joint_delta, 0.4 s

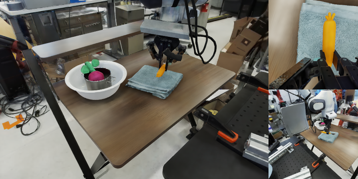R joints 45 40 -38 -120 47 147 35, 567 44 72, 2 2 -100, 89 46 3, 18. Camera 212 476 374, 62 -51 -59, -64 -77 -1

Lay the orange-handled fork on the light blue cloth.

R492558515565494474543482
